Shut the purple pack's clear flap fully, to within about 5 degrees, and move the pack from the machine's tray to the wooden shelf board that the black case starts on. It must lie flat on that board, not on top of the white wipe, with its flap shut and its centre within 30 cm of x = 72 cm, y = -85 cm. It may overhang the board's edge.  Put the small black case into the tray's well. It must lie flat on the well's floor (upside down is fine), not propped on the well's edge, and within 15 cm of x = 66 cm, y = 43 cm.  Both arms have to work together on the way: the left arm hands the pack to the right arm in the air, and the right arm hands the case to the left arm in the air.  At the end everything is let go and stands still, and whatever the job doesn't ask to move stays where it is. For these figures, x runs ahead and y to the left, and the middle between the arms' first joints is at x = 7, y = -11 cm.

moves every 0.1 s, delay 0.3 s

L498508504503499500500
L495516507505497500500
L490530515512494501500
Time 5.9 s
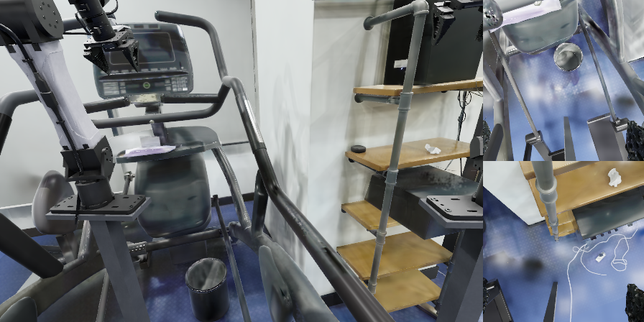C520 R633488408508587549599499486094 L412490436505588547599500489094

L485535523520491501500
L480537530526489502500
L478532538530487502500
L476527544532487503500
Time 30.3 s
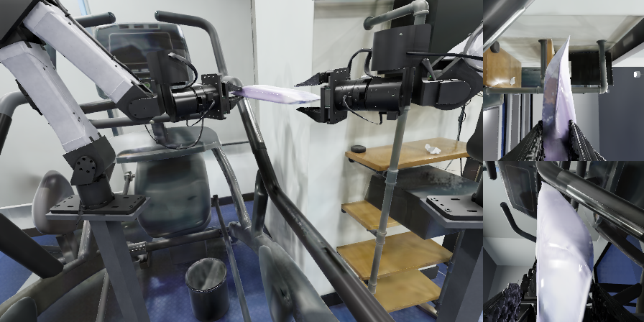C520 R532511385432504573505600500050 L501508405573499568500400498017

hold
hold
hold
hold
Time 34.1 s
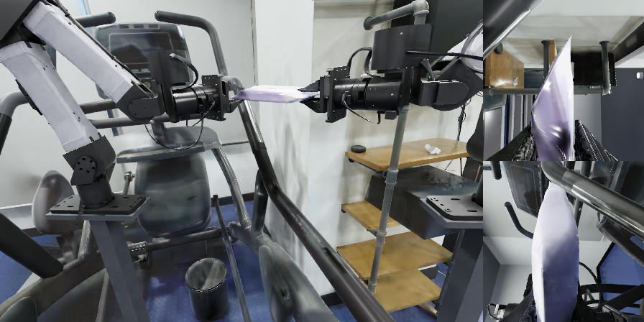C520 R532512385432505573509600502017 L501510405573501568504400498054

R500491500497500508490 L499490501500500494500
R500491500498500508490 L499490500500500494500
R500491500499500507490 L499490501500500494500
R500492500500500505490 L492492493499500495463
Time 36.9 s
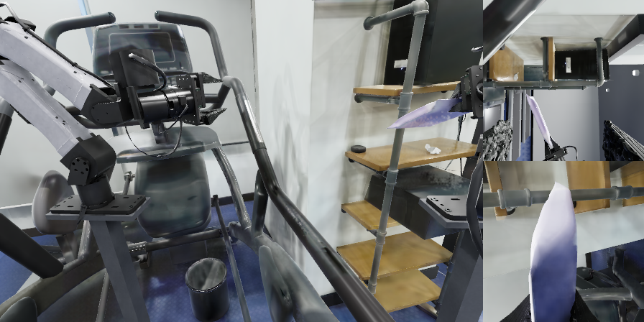C520 R625524385514545588493590456016 L489508394573499568500400498064

R561508511507496491490
R559502517510493489490
R559498520512492487490
R556497523512492486490
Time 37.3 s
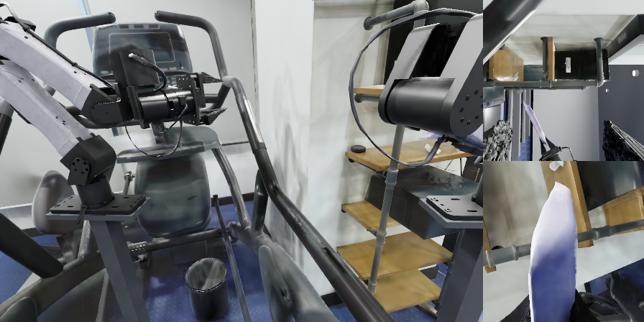C520 R641531384521550584485587452016 L489508394573499568500400498064

R553498525513492487490
R551499528513492488490
R549497532514492489490
R552495536516492489490
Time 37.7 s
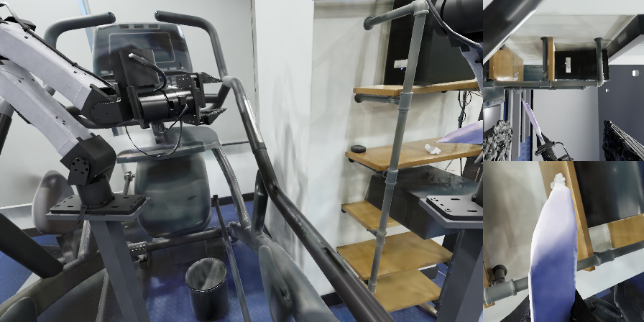C520 R659538388519547586485588455016 L489508394573499568500400498064

R555492540517492488490
R559494542518492488490
R561497543519493488490
R561503545519494489490
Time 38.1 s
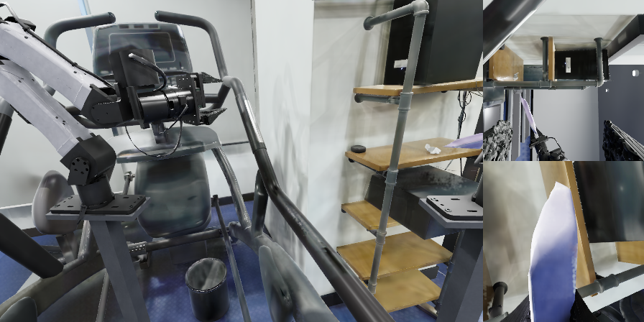C520 R676548397518539590486592462016 L489508394573499568500400498064

R558509546519494489490
R549514552519494490490
R540518556518495490490
R523518558516495492490
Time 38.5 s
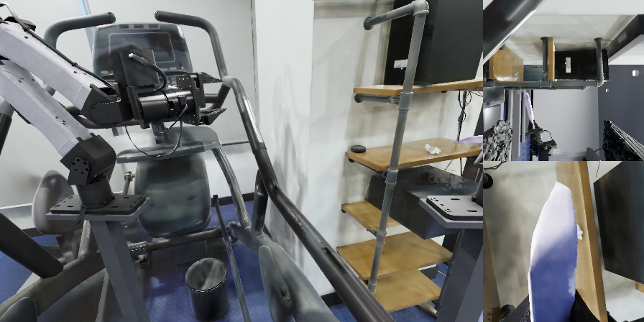C520 R697556409518526595491597475016 L489508394573499568500400498064

R514518557514497493490
R508511544511500494490
R507508532508501495490
R507502515505503497490
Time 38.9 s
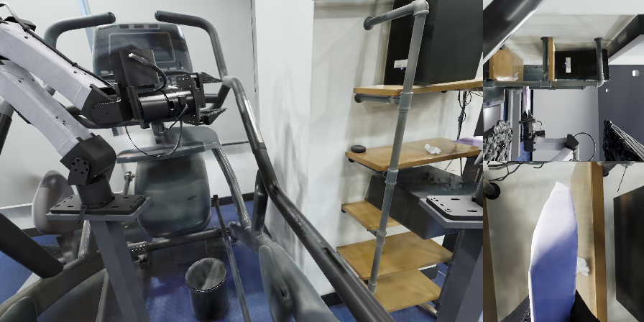C520 R707565425514513598497599488016 L489508394573499568500400498064

R508500506504503497490
R506500502503503498490
R504502501502503498490
R504504501501502498490
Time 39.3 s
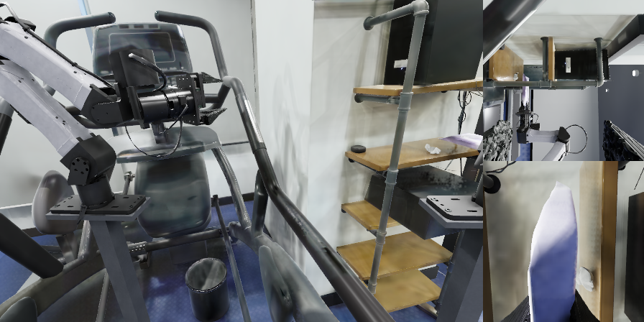C520 R708567435512505599499600495016 L489508394573499568500400498064

R503505501
R502505501
R501502501
hold
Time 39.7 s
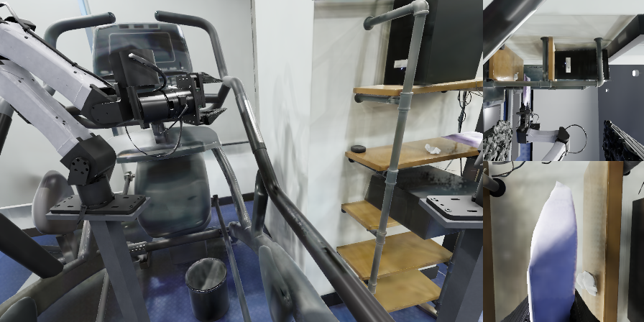C520 R709567435513504599500600496016 L489508394573499568500400498064

R501498501
hold
hold
hold
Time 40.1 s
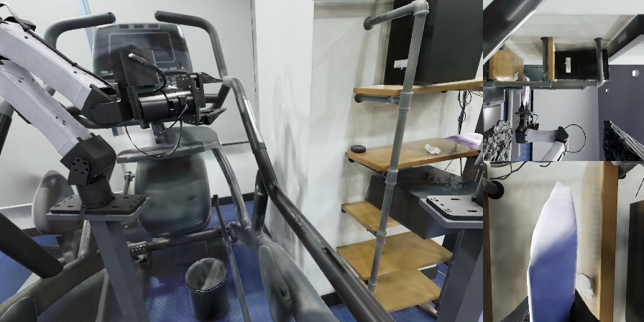C520 R709568435515503599501600496016 L489508394573499568500400498064

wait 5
R500503507
R501506514501500500490
R504512528
R505518538502501501490
R508521545502501502490
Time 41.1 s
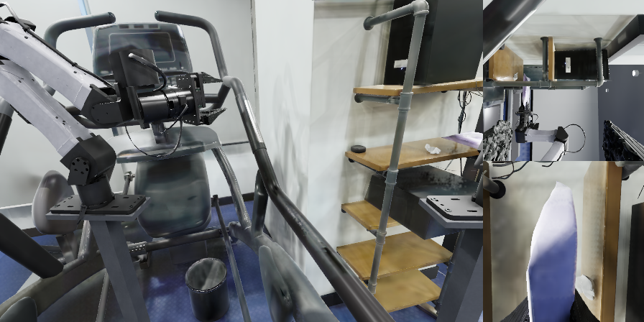C520 R709568437514503599502600497016 L489508394573499568500400498064

R509523546502502504490
R511525538501503506490
R512526531500504507490
R511524518499504507490
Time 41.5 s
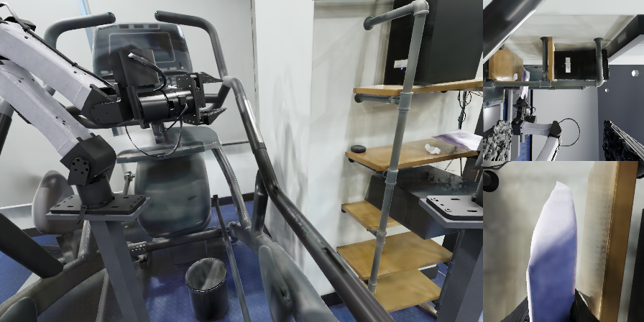C520 R710572450511498599508600501016 L489508394573498568500400498064

R511521510498504507490
R509515504498503507490
R508511503498503506490
R506506502499502505490
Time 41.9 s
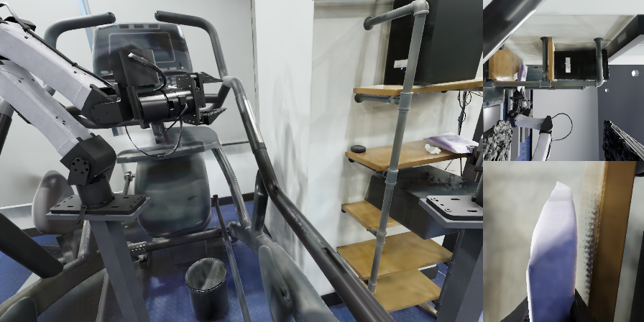C520 R711579461512496599507600503016 L489508394573498568500400498064

R504505501499502505490
R503505500499502505490
R503505500499501505490
R503505500498501504490
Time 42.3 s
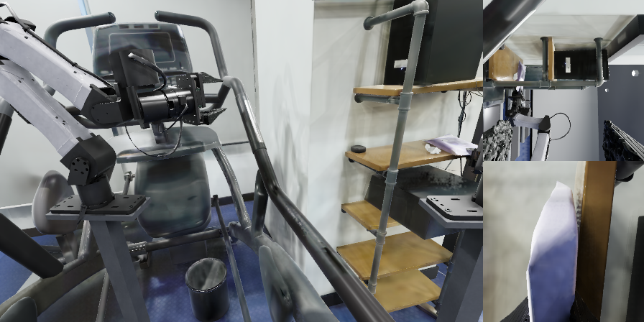C520 R712581461513497599506600503016 L489508394573498568500400498064

R503505500499501504490
R502505500499501504490
R502504500499501503490
R502503499
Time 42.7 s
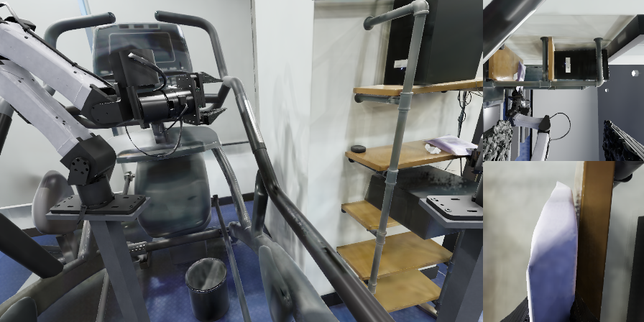C520 R712581461514497599505600502016 L489508394573498568500400498064

R501503499
R501502499
R501502499
R501502500
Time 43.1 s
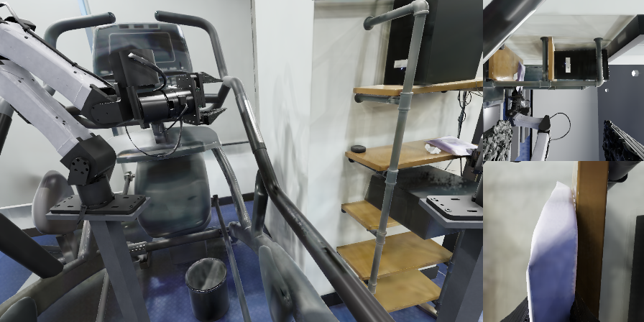C520 R713581461514498599503600502016 L489508394573498568500400498064

R501502499
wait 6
R500501499499500500540
R500502499499500500540
R500501500499500500540
R499501500499500500517
R498501500500499501510
hold
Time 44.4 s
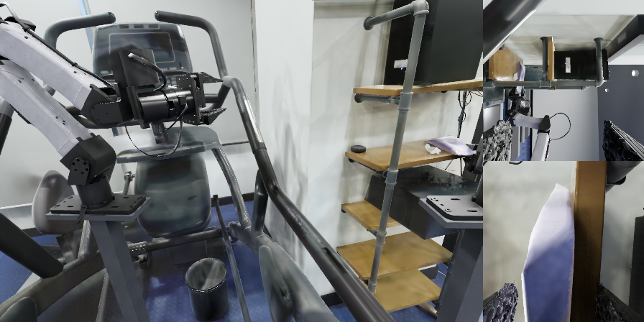C520 R713581461515498599503600502062 L489508394573498568500400498064

hold
hold
hold
R497500489497499501500
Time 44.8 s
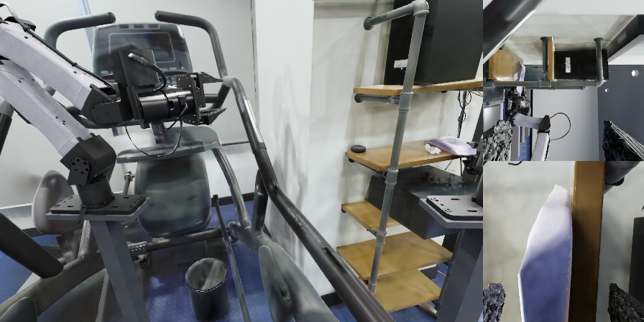C520 R713582461515498599503600501071 L489508394573498568500400498064

R495500479495499501500
R492497459490499501500
R498479445488499498500
R489474439486498494500
R479474441487496489500
R453474461489491481500
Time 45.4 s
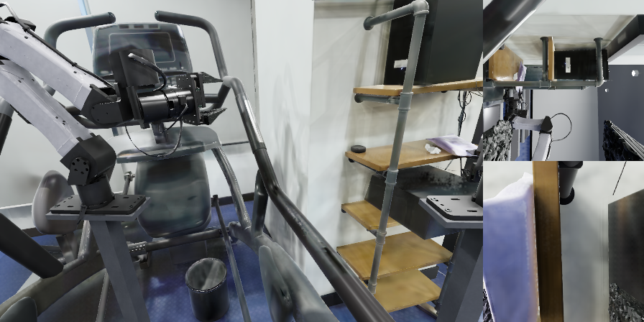C520 R709588453515509598496600492072 L489508394573498568500400498064

R434475478491487475500
R424475490493485470500
R422469498494484466500
R426464498495485462500
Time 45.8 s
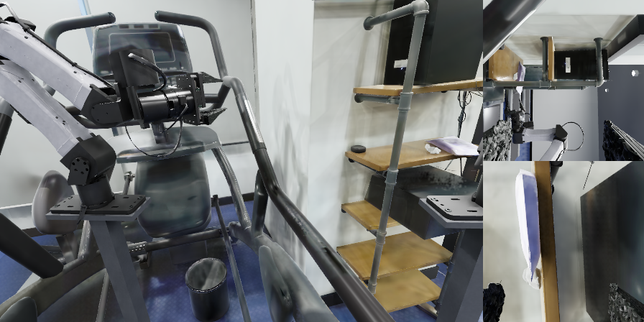C520 R697585431516527595501596473072 L489508394573498568500400498064

R432461496495486460500
R437461491495486458500
R439464488495485458500
R438470493494485459500
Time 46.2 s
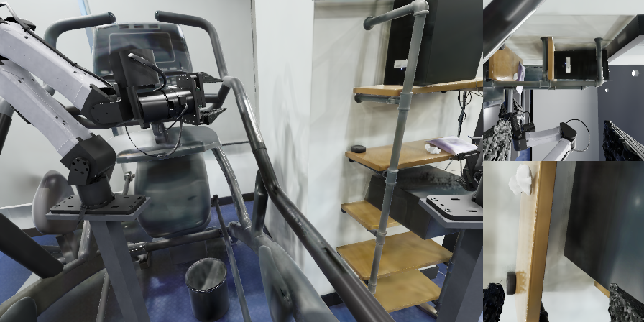C520 R667581427504536593528589464072 L489508394573498568500400498064

R436475499493486460500
R437482510493490462500
R443487516494495465500
R453490523497502468500
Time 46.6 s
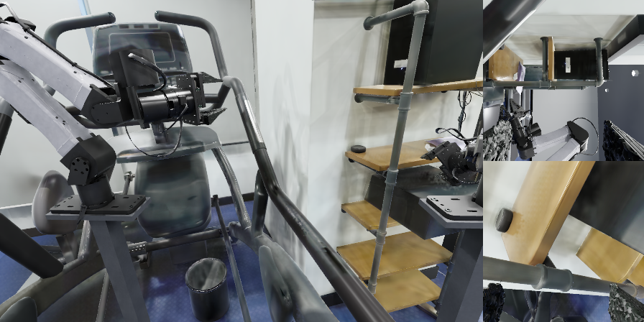C520 R641575423498546589562570465072 L489508394573498568500400498064

R460492525498507470500
R468493538499510470500
R473491553500512469500
R487490565498512470500
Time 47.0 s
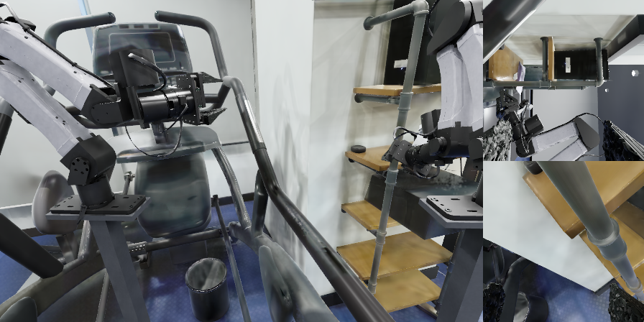C520 R615575429499552586585545474072 L489508394573498568500400498064

R497494567494511471500
R516503565488509474500
R527512561483507476500
R537520550483504482500
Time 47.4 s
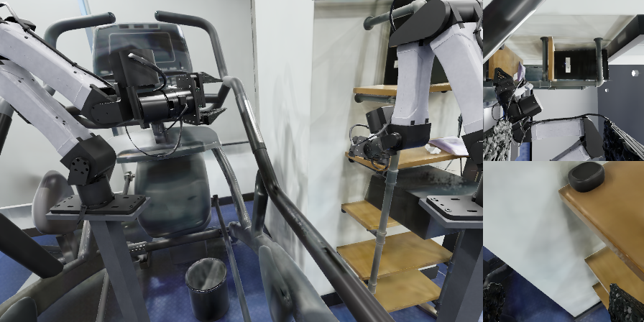C520 R602568452515544589593524473072 L489508394573498568500400498064

R546522543486502487500
R540523528489500492500
R527520520492498495500
R509512511494496498500
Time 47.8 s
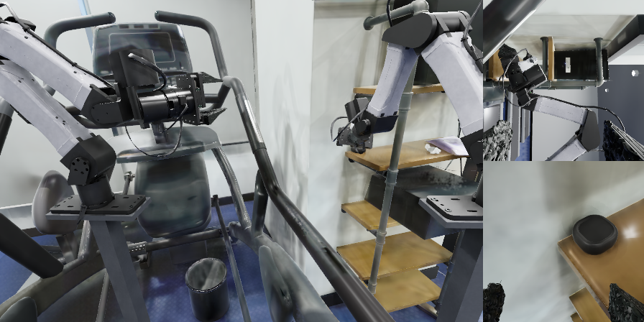C520 R610568474528547584594505466072 L489508394573498568500400498064

R500505507497496499500
R498502504498497500500
R499502503
R500501504
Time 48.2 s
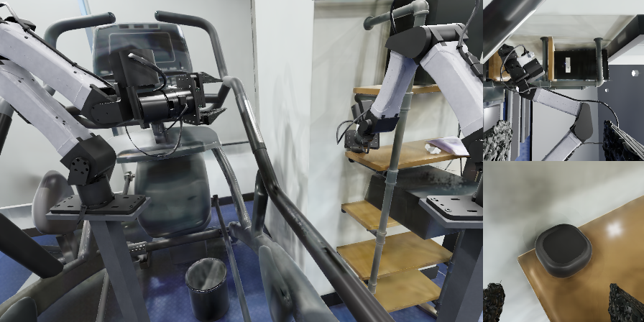C520 R617573479530551581594499466072 L489508394573498568500400498064

R500500504
R500500503
R501501501
R502502500
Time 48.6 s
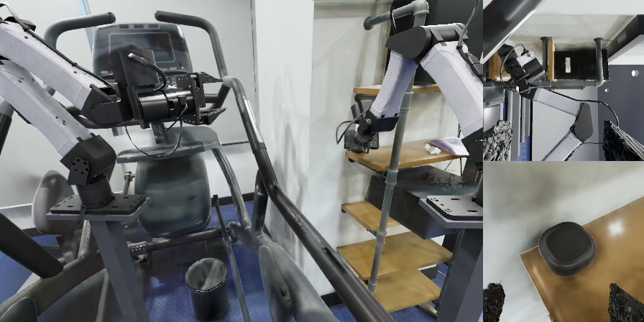C520 R616573479529552581594499467072 L489508394573498568500400498064

R502501500
hold
hold
hold
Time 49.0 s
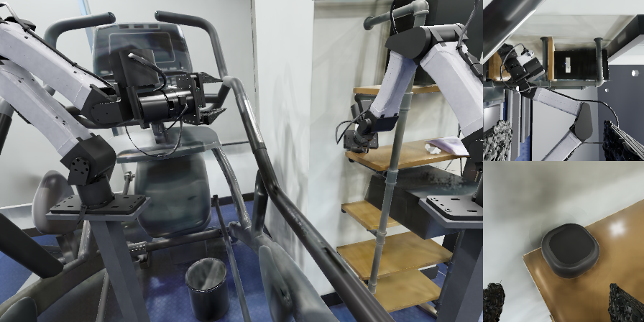C520 R616574479528552581595499468072 L489508394573498568500400498064

hold
R503501505
R506503510501498500500
R512508519500497500500
R517512524500495500500
R515514525500495500500
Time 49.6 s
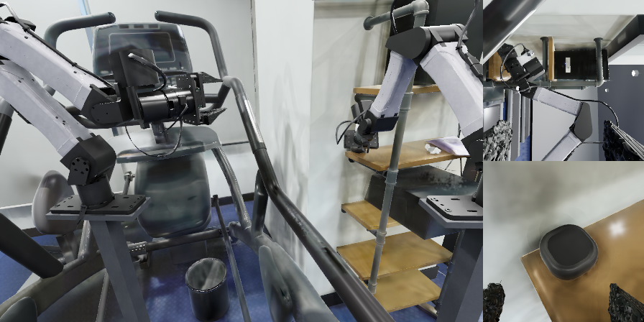C520 R617574481528552581595499468072 L489508394573498568500400498064

R510515522499495500500
R502514517499496500500
R498512514499497500500
R497509509
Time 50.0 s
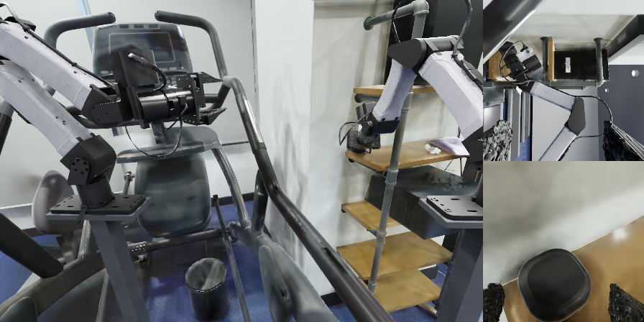C520 R623577488527551582595500469072 L489508394573498568500400498064

R499507506
R499504503
R499500503
R498498503
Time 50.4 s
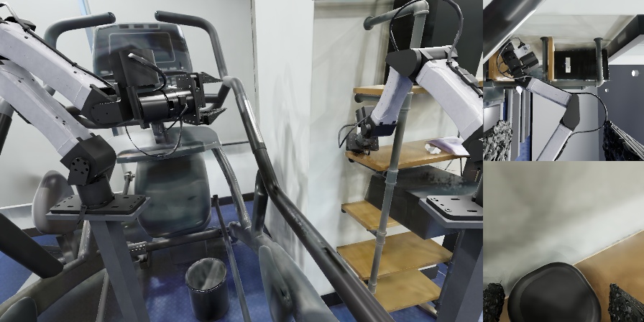C520 R624581492525552582596499471072 L489508394573498568500400498064

R498498503
R498498503
R498497503
R498497503
R499497503
R499497503
R499497503
R499497503
R499496502
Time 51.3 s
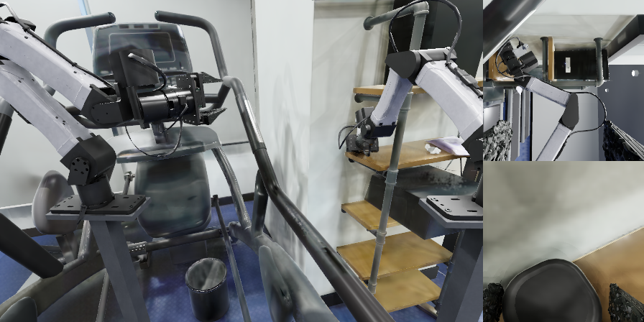C520 R624582493525553581596498472072 L489508394573498568499400498064

R499496503
R499496503
R498496502
R498496502501500500460
R499496502501500500460
R499499500500500500460
R499498500501500500460
R499499500501500500460
hold
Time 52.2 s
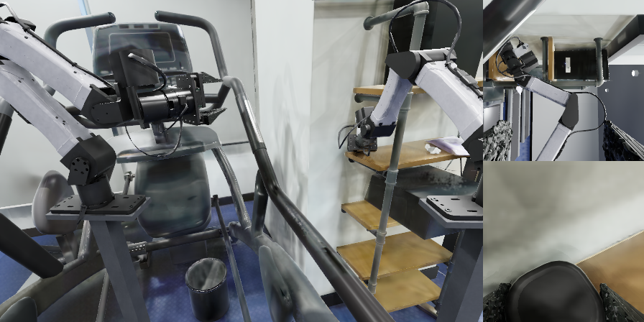C520 R624582493524553582596499472059 L489508394573498568499400498064

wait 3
R498494495
R496490489501501500490
R484483469500504500490
R472476451499506500490
R460468438499508500490
R456461438502509500490
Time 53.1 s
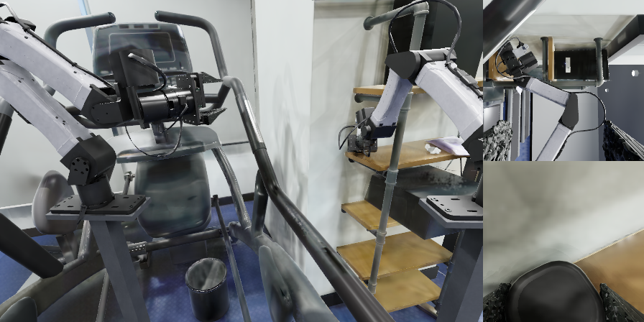C520 R624582491525551582596499472059 L489508394573498568499400498064

R461445448508504500490
R467432456513499501490
R470424462517492502490 L505497499499500498500
R469422464519488503490 L509494498499500497500
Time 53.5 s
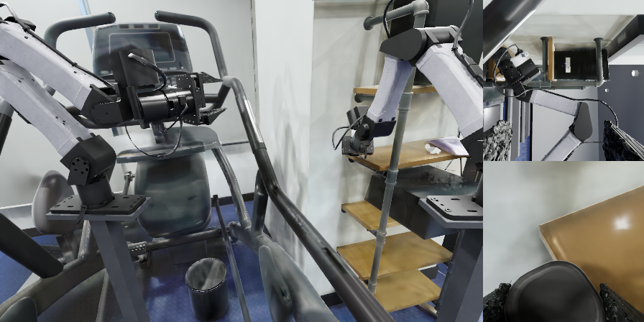C520 R606576470524554581596498473059 L489508394573498568499400498064

R464425463519483503490 L520486496497501493500
R456430461519479502490 L530476493496501488500
R453432459519476502490 L538466490494502483509
R452434457520475502490 L539461489493502480509
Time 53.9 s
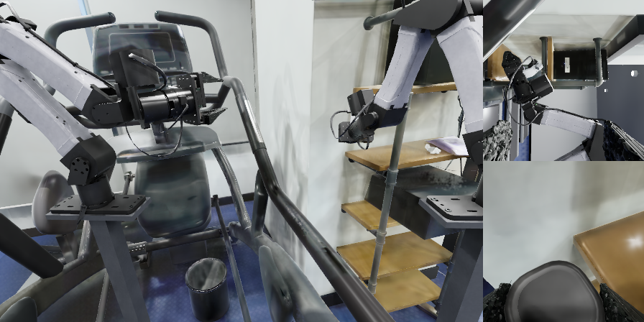C520 R597557460515542590598505482059 L490508394573498568499400498064

R453434455520474502490 L538460491493502479511
R453435453521474502490 L538462491493501479507
R454437450521474501490 L539465491493501479509
R455439448521474501490 L539467490493502479506
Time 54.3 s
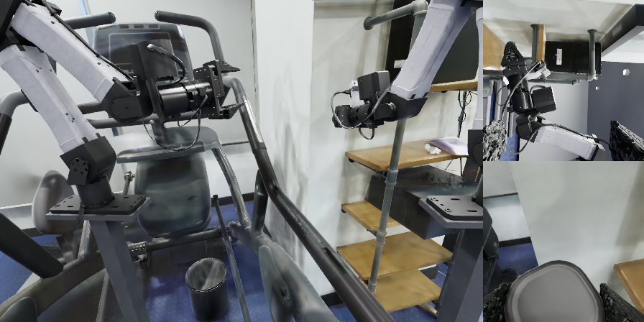C520 R581534446488521597599510510059 L503501391575493566488401503076

R456441445521474501490 L537467490493502479507
R457443444521474501490 L536469490493502480500
R458446443521474501490 L532473490494501482500
R459448442521474500490 L529478492494501484500
